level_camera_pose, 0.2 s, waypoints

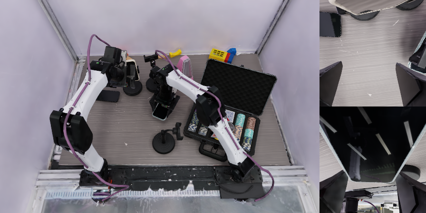R -21 906 487, -9 99 -14, 90 2 -44, 75. L -192 767 557, 12 85 51, 99 -8 -9, 86. Camera 965, -3 87 50, 100 3 0
R495727372491599486590502456075 L452692389512585551599492491086

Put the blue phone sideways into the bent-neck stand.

R496725371492599486590501456033 L452692389511585551599493491086
